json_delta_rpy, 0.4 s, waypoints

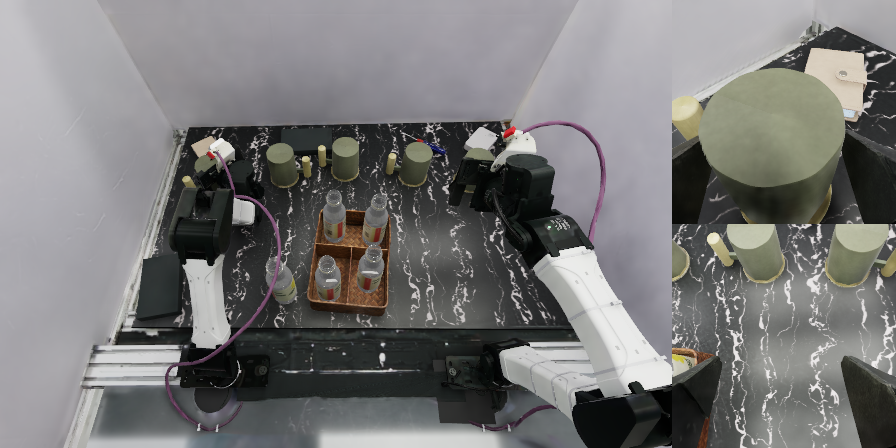R 343 -249 258, 89 3 -46, -2 -100 -9, 90. L 530 413 82, 61 79 -1, 79 -62 -2, 91. Camera -98 44 853, 50 1 -86, 1 -100 -1

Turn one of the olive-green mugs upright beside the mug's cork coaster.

{"right": {"position": {"x": 0.0, "y": 0.0, "z": 0.1}}, "left": {"grip": 0.55}}
